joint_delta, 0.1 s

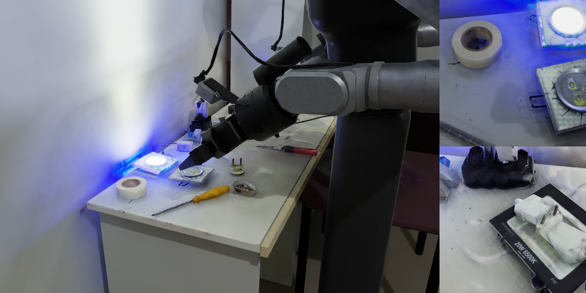R joints 48 -22 14 -142 -7 30 -88, 241 -214 99, 80 14 -59, 16 -99 -1, 103. L joints 48 18 -12 -143 11 32 91, 249 214 104, 80 -14 -59, -15 -99 3, 103. Camera -98 907 444, 37 -85 -38, -92 -40 0

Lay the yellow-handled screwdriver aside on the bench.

L444491528467526651457492
